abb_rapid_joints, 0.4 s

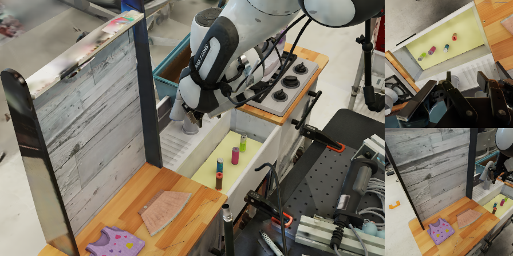R joints 31 44 -27 -121 29 165 4, 586 -23 154, 12 -17 -98, 35 93 -11, 53. Camera -5 795 1050, 45 -58 -68, -79 -62 0
MoveAbsJ [30.7,43.6,-26.7,-120.7,28.7,165.1,4.3], vmax, fine, tool0;
g_MoveTo 52.6;

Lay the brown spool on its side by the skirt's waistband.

MoveAbsJ [27.4,53.6,-31.5,-105.9,34.9,138.7,25.7], vmax, fine, tool0;
g_MoveTo 53.1;
